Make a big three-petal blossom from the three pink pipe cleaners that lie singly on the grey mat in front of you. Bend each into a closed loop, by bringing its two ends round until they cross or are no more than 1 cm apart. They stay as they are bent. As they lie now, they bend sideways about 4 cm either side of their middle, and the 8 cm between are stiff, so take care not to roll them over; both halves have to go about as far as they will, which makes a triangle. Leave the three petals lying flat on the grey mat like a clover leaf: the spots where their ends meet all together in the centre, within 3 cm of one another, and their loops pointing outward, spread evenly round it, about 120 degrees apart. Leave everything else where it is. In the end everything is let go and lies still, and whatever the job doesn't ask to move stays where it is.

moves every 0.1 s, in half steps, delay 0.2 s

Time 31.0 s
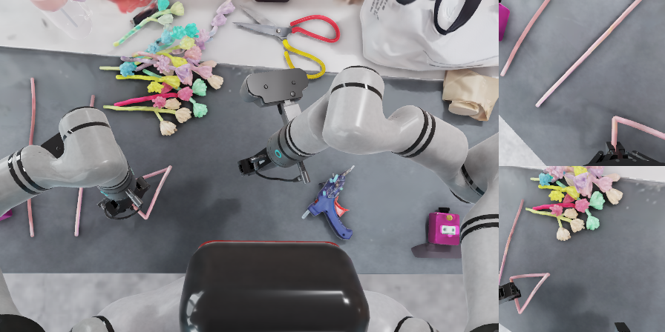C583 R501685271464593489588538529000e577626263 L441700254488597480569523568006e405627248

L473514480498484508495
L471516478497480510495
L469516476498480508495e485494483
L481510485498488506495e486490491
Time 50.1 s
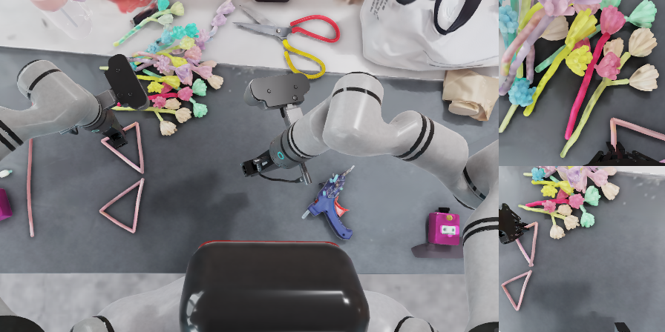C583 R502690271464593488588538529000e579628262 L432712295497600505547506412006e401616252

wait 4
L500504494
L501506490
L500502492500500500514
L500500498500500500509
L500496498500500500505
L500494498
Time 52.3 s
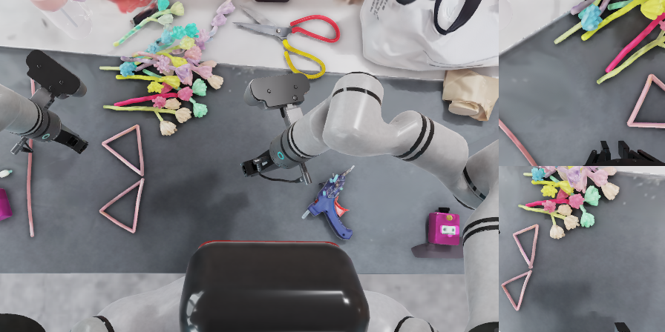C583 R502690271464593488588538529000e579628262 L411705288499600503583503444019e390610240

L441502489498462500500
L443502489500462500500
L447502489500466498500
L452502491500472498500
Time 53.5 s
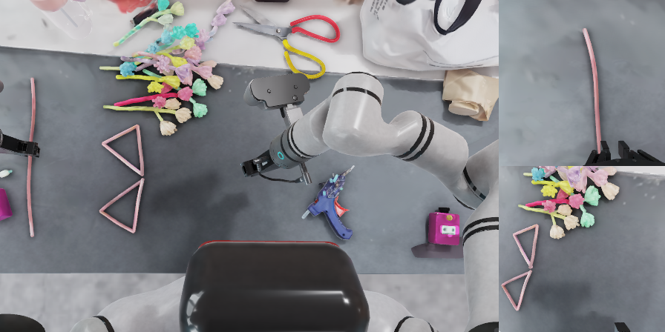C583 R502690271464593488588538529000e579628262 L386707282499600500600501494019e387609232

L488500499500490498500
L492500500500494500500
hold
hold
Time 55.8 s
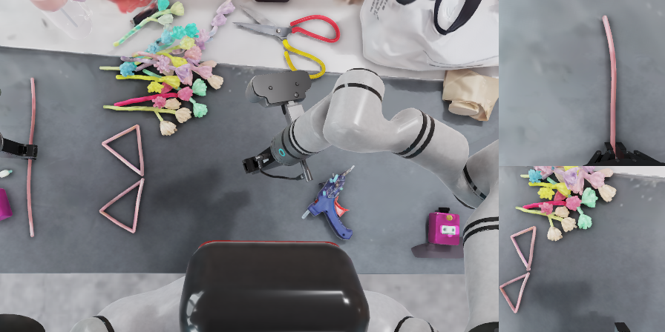C583 R503690272464593488588538528000e579628262 L383713282500600500600500500010e388613232

R499498520 L500504500500500500492
R499498518500504500500 L502500500
R501496518
R501496520502504502500 L502474500
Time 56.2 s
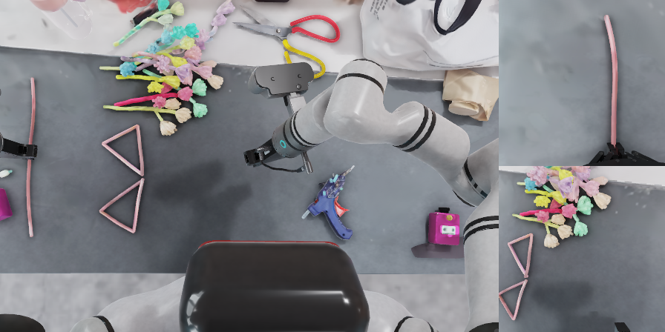C583 R504690276464593489589537526000e579627262 L383714282500600500600500500005e388613232

R499498520 L502448500
R501500518500504500500 L502432502500514500497
R501498518 L510432499500526500497
R499496518500502500500 L528438500502530500497
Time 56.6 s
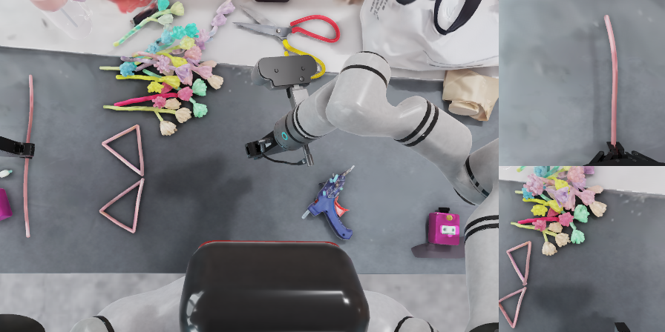C583 R504690279464593491590537524000e579626263 L384707282500600500600500497005e387610232

R501498518500504500500 L540446496502530502497
R501498518 L550464493500532502497
R501498518502502502500 L556478493500532500497
R499496518502504502500 L560490493500532500497
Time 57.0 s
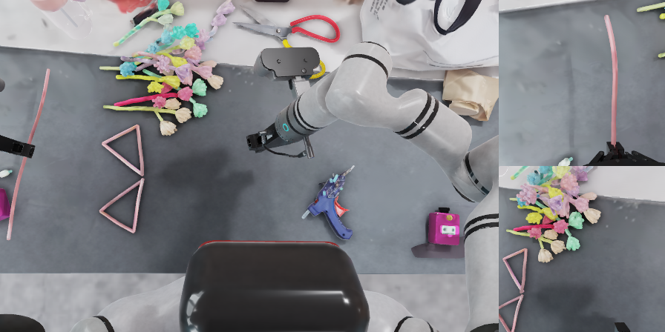C583 R505690282464593491590537522000e578625264 L392696281500600500597500475005e385603230

R501498518 L560496493500530502497
R501498520500504500500 L564498494500532502497
R499496520 L568496494500534500497
R499496518500502502500 L566496494500532500497
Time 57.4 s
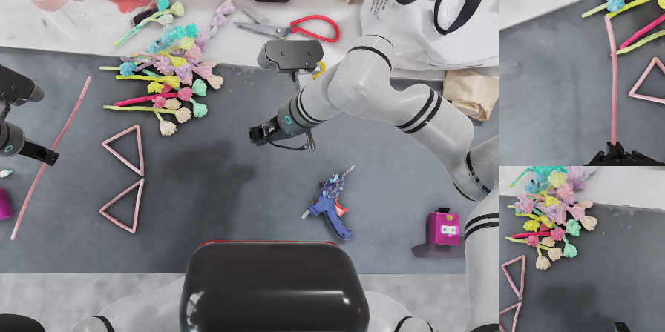C583 R506690286464593492591537520000e578625264 L405694279500600500589500454005e385603232

R499498518500504502500 L566498494502532500497
R501498518 L568498496502532500497
R499496520502504500500 L568498496500532500497
R499496520 L568498502500532500497
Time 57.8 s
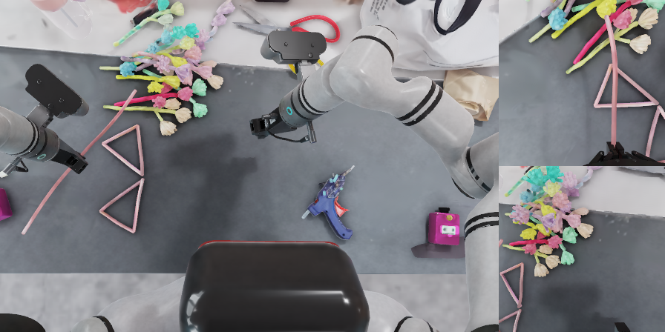C583 R506690289463593493591538518000e578624265 L419694278500600500575500434005e388605237

R499498520500504500500 L568498504500532500497
R501498518 L570500506502534500497
R499496518502502502500 L570500508502534500497
R499496518 L570500510500532500497
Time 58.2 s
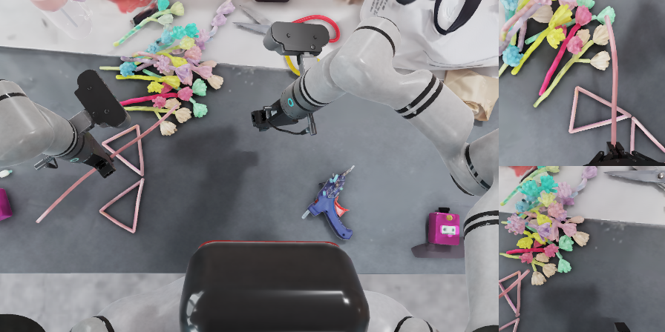C583 R507690293464593494592537515000e577623266 L434694277500600500558500419005e393608245

R501498520500504500500 L571500512500532500497
R499496520 L571500512500534500497
R497496518500502502500 L569500512500534500497
R497496516502504502500e494504500 L569500512502518500497e556520537
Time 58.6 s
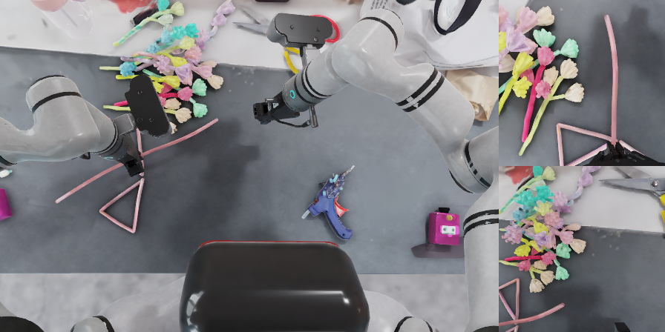C583 R508690296464593495592537513000e576622266 L448695279500600500537500407005e402611255

R499498518 L569500512e558522533
R500500508 L544500506
R500498508500502500500 L538498508
R497498510 L538500508
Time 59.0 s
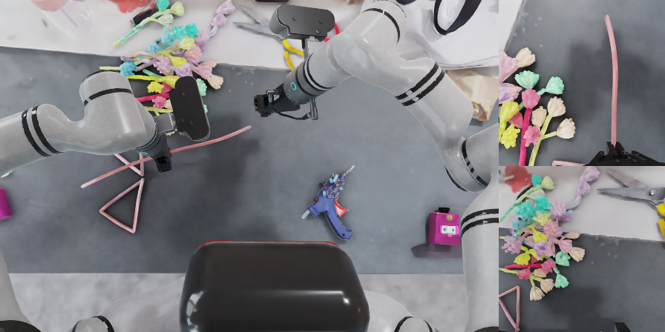C583 R508690300463593496592537511000e575622267 L462695281500600500527500404005e413614263

R499498512500502502500 L544500506
R498496508 L524500503
R496498506 L518498505
R498498506 L518500505
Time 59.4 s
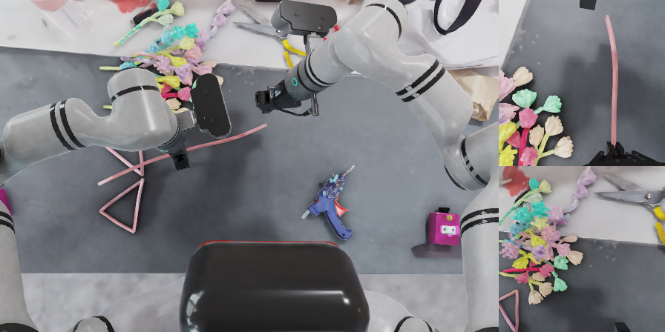C583 R508690301463593496592537510000e575622267 L469695282500600500527500404005e419615266

R498496506 L522500505
R496496506500502500500 L516500503
R498498506 L514500503
R498498504 L512500505
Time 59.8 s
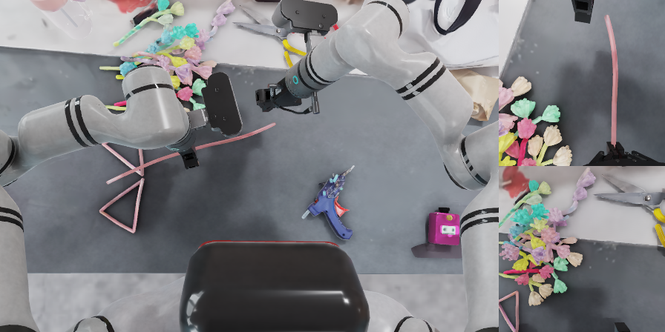C583 R508690302463593496592538510000e574621267 L473695282500600500527500404005e423615267

R498498504 L512498505
R498498506 L512498503
R496498506 L508500502
R496498502
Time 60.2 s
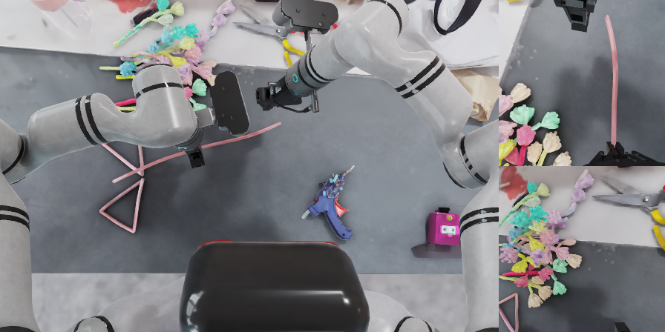C583 R509690303463593497592537509000e574621267 L476695283500600500527500404005e425615268

R496498500
R496498500
hold
hold
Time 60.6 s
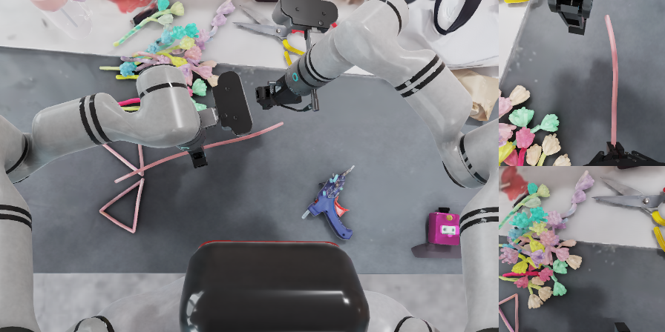C583 R508690303463593497592537509000e574621267 L476696283500600500527500404004e426616268

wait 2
R498528500
R500556500
R511552491498506500500 L500498500500476500497
R513530487500512500500 L500498500500450500497
R511516481500514498500 L502500500500428498497
R508510472500516498500 L502502498498412498497
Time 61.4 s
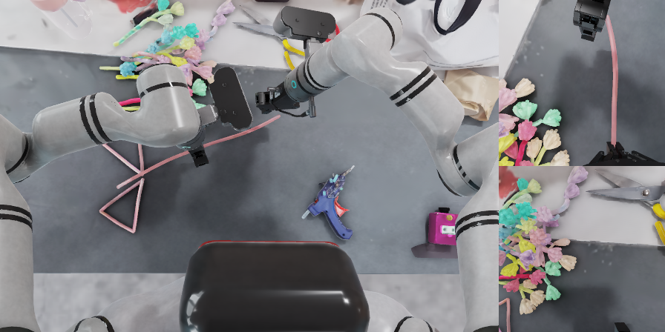C583 R509697303462592498592538506000e574625265 L476695283499600501540501408005e426616268

R498506464500518500500 L502502498498410498497
R490506457500518500500 L502502496500410500497
R481504453500516498500 L500502496500418500497
R475504452500514498500 L502500496500428498497
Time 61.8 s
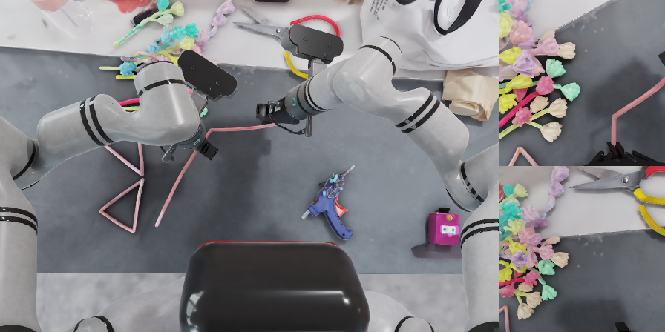C583 R508699297462592503592538493000e578630260 L476695283500600501588501453004e427620267

R480502465500508500500 L502500498498450498497e509526488
R489504477 L504500498498472500497e509520490
R502500498 L502502496498486500497
R512496509e498502498
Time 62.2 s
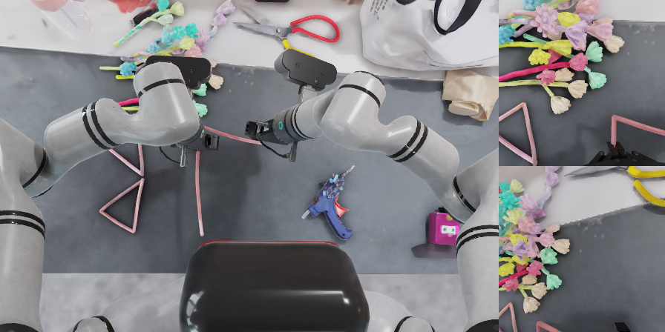C583 R503699289462592507591538485000e578634257 L475695283499600500600501499004e429624265

R510466509e498492508
R500442496
R494444496
R510468471 L502500498500452500497
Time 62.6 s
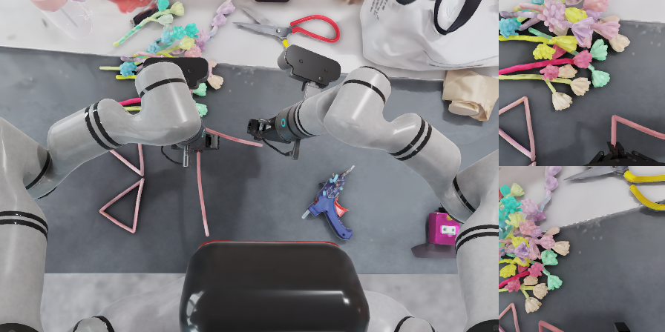C583 R504692289462592506591538484000e578633257 L476695283499600500600501500004e429625264

R521480445 L502500498500406500497
R530492434 L500502498500398500497
R530496434 L500502498500398500497
R530504436 L502502496500398500497
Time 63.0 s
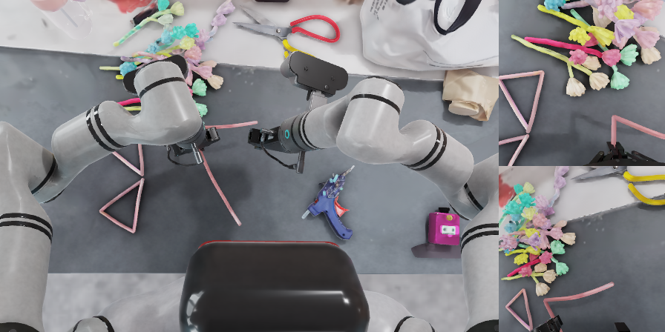C583 R506687281462592507591539485000e580633257 L476695283499600500589500546004e431628263

R528508435 L502502496500398500497
R520536463e513532455 L502500496500434498497
R509562490e505536452 L502500496500470498497e494494504
R504550502498494500500 L502500498500514500497e483478513
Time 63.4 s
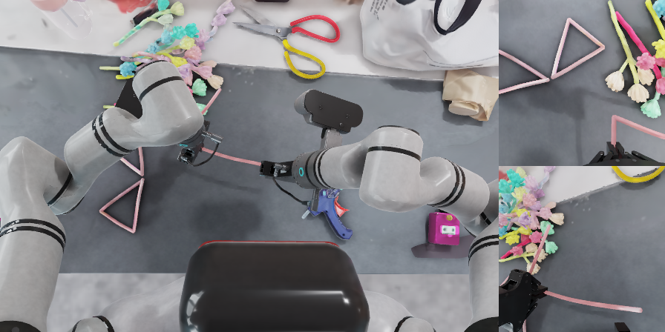C583 R511689268462592507591538486000e585637250 L476695282500600500530500595004e434632260

R504528504500482500500 L498498502500554502497
R499514514500472500500 L498500502500578500497
R495510518498466498500 L498500502500592500497
R484506529500468498500 L498498502500588500497
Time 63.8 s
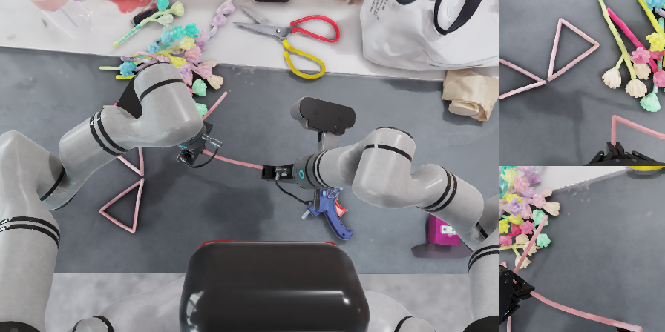C583 R511696269462592503592538495000e586639247 L476696282500600500553500585004e432630262

R478506527500472500500 L498498502502576500497
R479504521500478500500 L498498502502558502497
R483504517500484500500 L498498502500542502497
R485502515502488500500 L498500502500530500497
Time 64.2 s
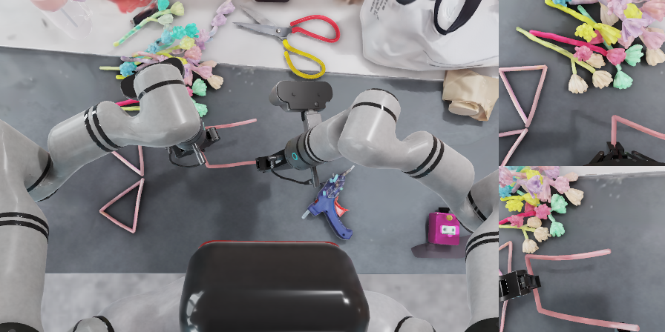C583 R508698274463593493591538516000e583635254 L476696282500600500593500538004e429626264

R487502511500490500500 L498500500500522500497
R487502509500492500500 L498500498500520500497
R489500511500494500500 L500500500500520500497
R489500509500492500500 L500498500500520500497
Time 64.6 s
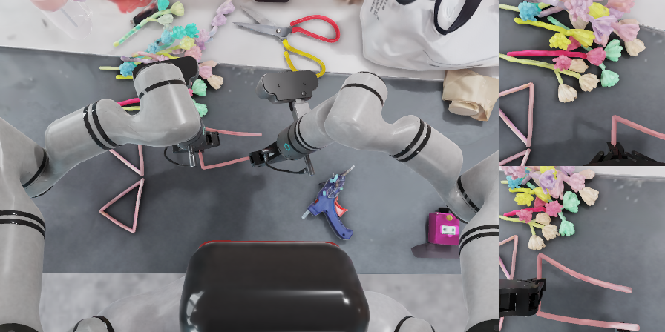C583 R506699276464593490590538524000e579633257 L476696283500600500599500516004e428624265

R489502509500492500500 L498498500500520500497
R492502506500494500500 L498500500500514502497
R496500504
hold
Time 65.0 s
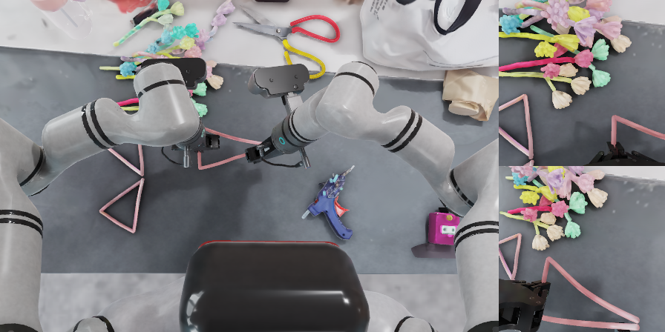C583 R504700278464593488588538529000e576632260 L476695283500600500600500501004e428623265

hold
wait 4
R500500506
R497500510
R495500512
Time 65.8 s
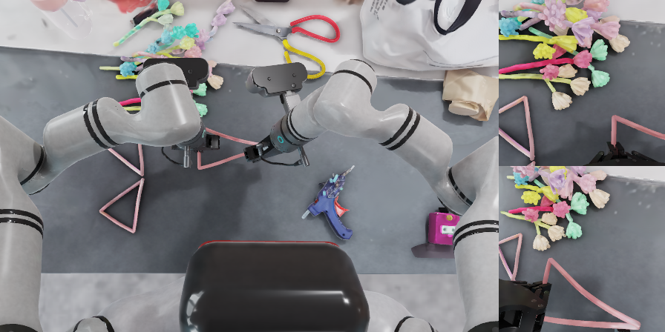C583 R503700279464593488588538529000e576632260 L476695283499600500600501501004e428622266

R496498506
hold
hold
hold
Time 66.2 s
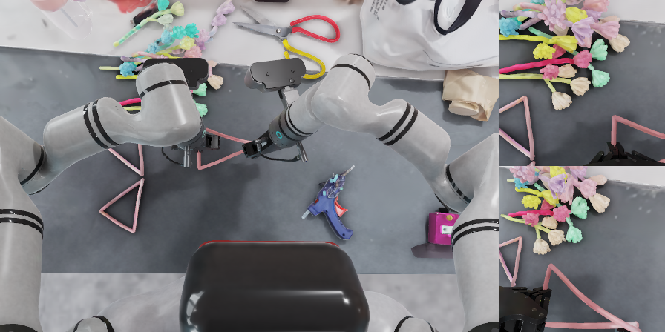C583 R503699280464593488588538529000e575631261 L476695283499600500600501501004e428622266

R519480487
R537460476
R549460477
R545466489500502500540 L503512482500516500497
R538468496500500500540 L504524464500534500497
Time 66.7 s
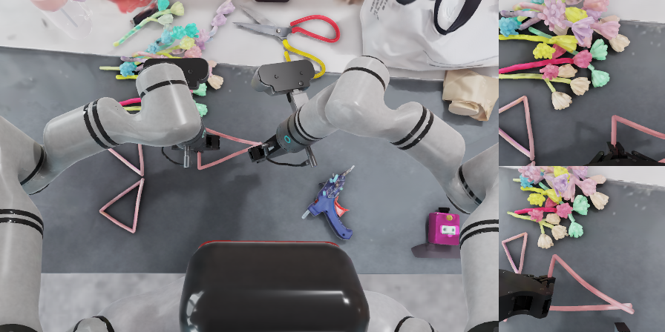C583 R506694277464592488588538530000e579630260 L476695283499600500600501501004e428623266

R538468500500500498540 L506528458500538498497
R538466500500502498534 L506528460500538498497
R538468500500502498522 L506528460500538500497
R536470500500500498510 L506526462500534500497
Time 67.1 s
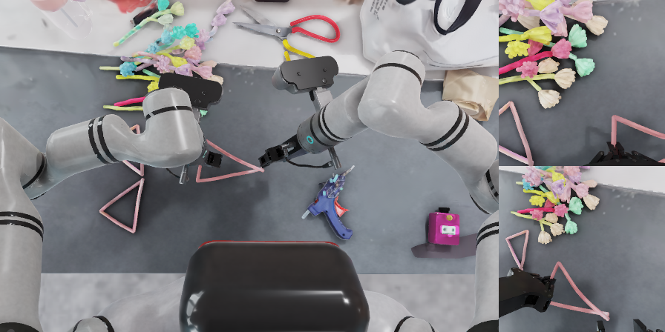C583 R514686276464592488587538530048e585627259 L477700276500600500597500477004e427625264

R524482501 L505516476500520498497
R512496501 L502506492500552498497
R504500498 L500502502500592500497
L500498506502598500497
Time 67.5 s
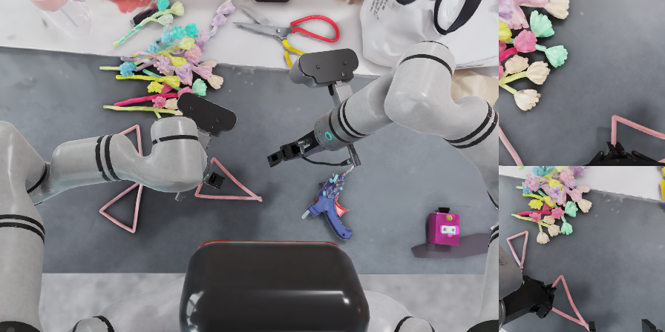C583 R519681276464593489588538530063e589624259 L478704269500600500587500451004e427626263

R504502500 L498498506502598500497e495478512
R504502500 L498498504500600500497e497482510
L500498502500600500497
L498498506502598500497
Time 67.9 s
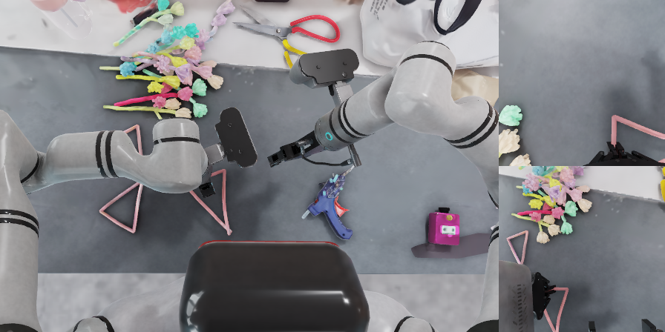C583 R519681276464593488588538530063e589624259 L479705269500600499517499402004e426620266

L498498506502598498497
L500498504500600498497
L500498504500600500497
L500498506502598500497
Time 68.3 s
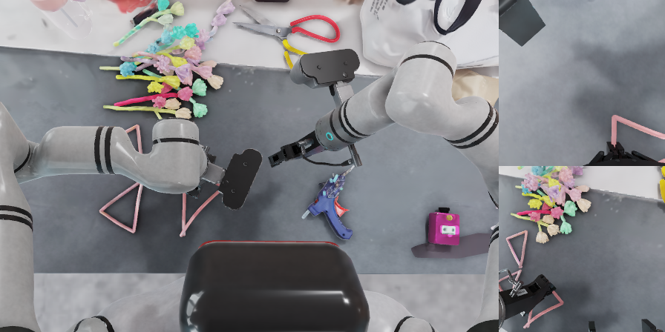C583 R519681276464593488588538530063e589624259 L479705269500600500450500413004e426616268

L498498506502598500497e502486506
L498498504500600500497e500488504
L500498502500600500497
L500512504502552496497
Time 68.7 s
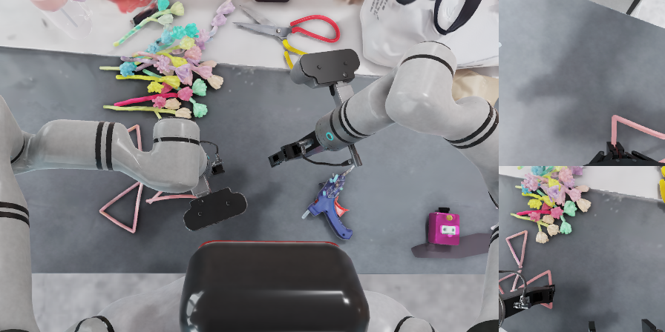C583 R519681276464593488588537530063e589624259 L479705269500600500403500475004e427612270

L500522504502508494497
L498524502
L500520502
L502516500500500496497
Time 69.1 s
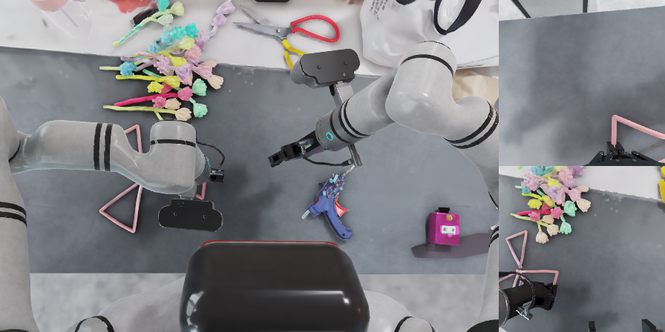C583 R519681276464593488588537530063e589624259 L479707269502600500400502508004e426611270

L500514500
L498512502
L500512502
L502514500
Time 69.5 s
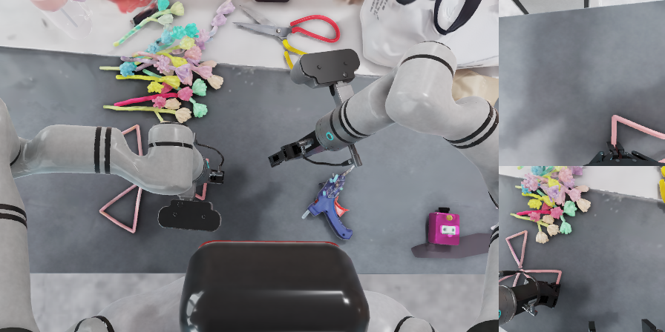C583 R519681276464593488588537530063e589624259 L479711269504600500400504508004e425613269

L500510500
L500504500
hold
hold
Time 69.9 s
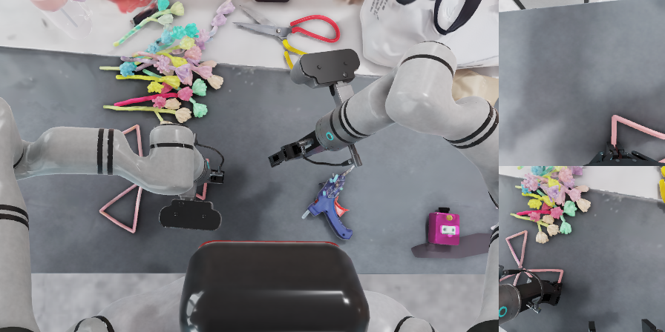C583 R519681276464593488588537530063e589624259 L479713269504600500400504508004e425614268

hold
L500500500500498500514
L500500500500498500510
L500498500500500500507
L500494500
